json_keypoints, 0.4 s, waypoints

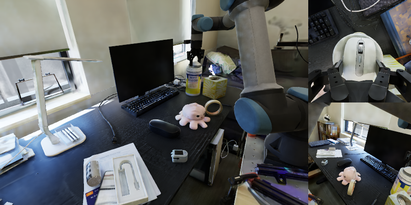R 529 -472 231, 0 0 -100, -50 -87 0, 58. Camera 157 626 489, 50 -75 -44, -84 -54 -5
{"arm": {"points": [529.2, -472.5, 350.8, 548.1, -438.3, 230.9, 509.3, -505.5, 230.7]}}

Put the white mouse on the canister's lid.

{"arm": {"points": [529.2, -472.6, 350.5, 552.7, -430.5, 230.6, 504.8, -513.3, 230.4]}}
